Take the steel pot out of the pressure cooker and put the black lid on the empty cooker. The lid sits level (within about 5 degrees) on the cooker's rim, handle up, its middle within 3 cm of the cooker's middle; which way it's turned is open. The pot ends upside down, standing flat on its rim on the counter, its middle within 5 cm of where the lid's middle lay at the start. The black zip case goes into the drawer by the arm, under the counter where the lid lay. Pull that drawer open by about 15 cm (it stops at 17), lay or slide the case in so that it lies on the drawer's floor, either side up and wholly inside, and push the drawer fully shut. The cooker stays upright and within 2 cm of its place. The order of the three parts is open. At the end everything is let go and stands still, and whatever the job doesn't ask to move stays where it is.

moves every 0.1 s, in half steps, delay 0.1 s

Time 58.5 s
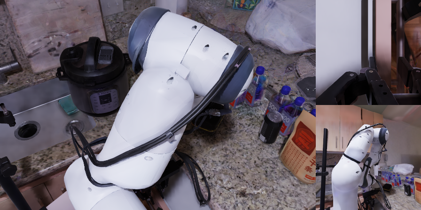C546 R496743370524593473414508449034e510576353

R485502483
R485502483
R486502484
R488502486
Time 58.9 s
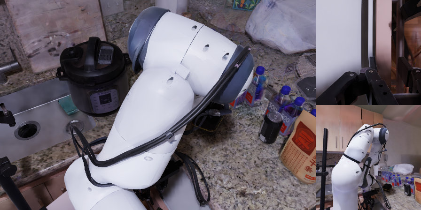C546 R495743370523593473414507449034e510576353

R490502486
R492502487
R494502487
R494502489
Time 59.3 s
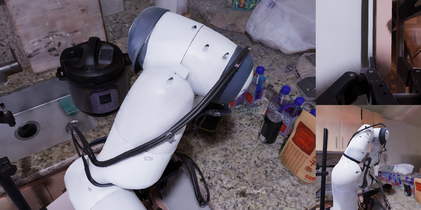C546 R494743369523594473415506449034e510576353

R496502489
R496502489
R496502489
R496502489
R496502489
R496502489
R496502489
R496502489
R496502489
R503498494
R511492498
R516480501
R523468506
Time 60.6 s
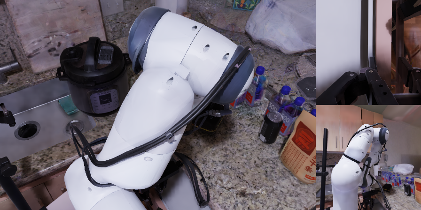C546 R494743369522594473414505449034e510576353

R533448511
R540434519
R562418530503498492500
R579410537503498492500
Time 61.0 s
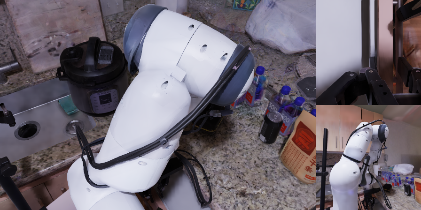C546 R496739370518594470413501450034e507572348

R592402545505496493500
R595398548505494493500
R593390552509490495500
R590382557512486498500
